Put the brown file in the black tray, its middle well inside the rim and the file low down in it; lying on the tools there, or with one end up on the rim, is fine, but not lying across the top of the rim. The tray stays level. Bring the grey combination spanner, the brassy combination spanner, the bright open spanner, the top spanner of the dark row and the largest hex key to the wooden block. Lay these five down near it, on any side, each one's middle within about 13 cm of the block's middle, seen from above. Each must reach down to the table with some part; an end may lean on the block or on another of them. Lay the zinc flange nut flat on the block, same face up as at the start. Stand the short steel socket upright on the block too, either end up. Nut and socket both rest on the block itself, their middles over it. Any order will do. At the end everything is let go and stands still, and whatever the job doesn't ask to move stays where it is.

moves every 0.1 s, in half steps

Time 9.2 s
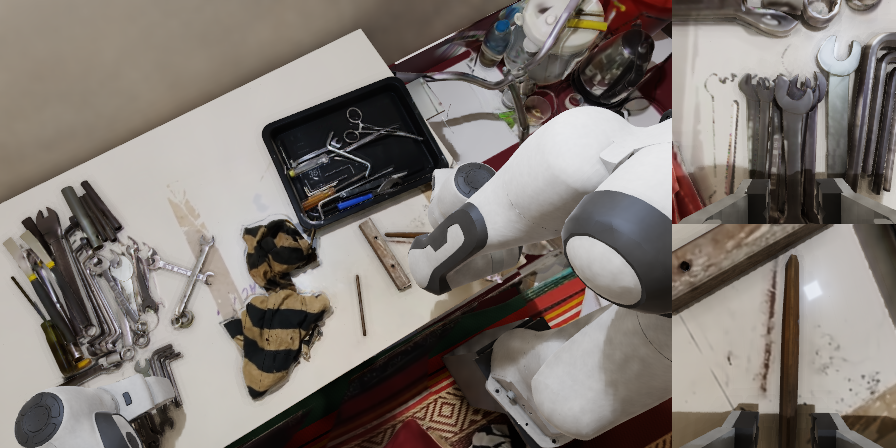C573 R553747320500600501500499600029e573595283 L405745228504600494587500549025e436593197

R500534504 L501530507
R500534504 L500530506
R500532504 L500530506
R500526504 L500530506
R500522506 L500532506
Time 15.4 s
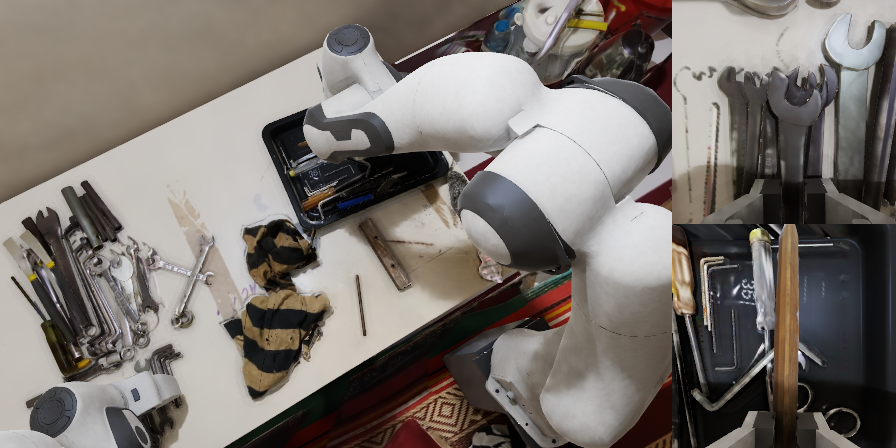C573 R504734374502600501463500593011e554611295 L405752229504600493587500549011e431598205

R466564525497490503490
R476552512496492505490
R480534507498494506490
R480512507500494506490
R482496508501496507490
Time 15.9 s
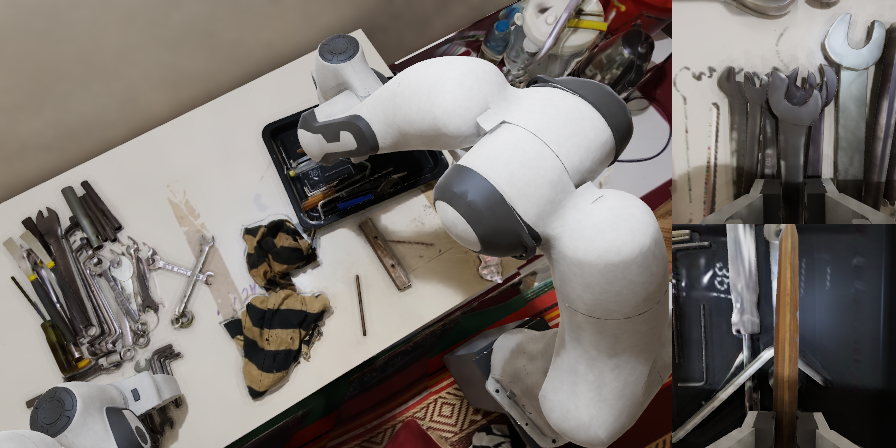C573 R503743376504600499461503592011e550618300 L405752229504600493587500549011e431598205

R482490508501496509490
R482488506501496509490
R483490504501496509490
R484490502501496507490
R487492501501496507490
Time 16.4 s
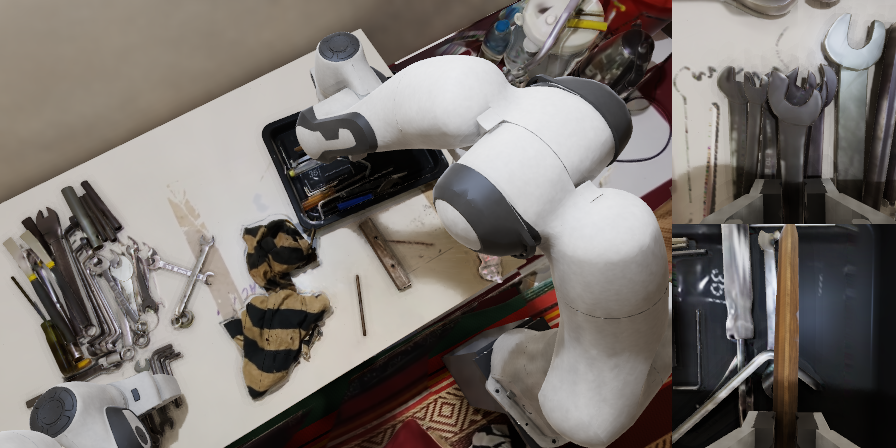C573 R501743377502600499460501592011e550618300 L405752229504600493587500549011e431598205

R491494501
R498496499
R503496499
R503496499
R503496499
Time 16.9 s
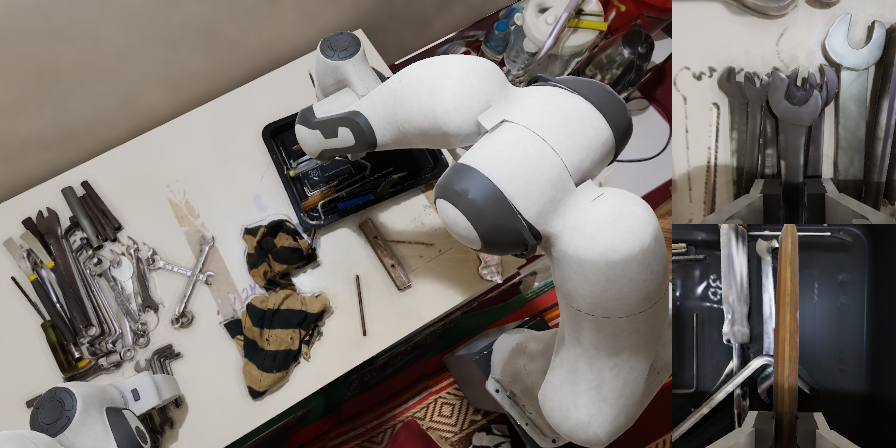C573 R500742377500600500459500591011e551618301 L405752229504600493587500549011e431598205

R502496496
R502496496
R502496496
R502496496
R502496496
R502498496
R503500497
R503500497
R503500497
hold
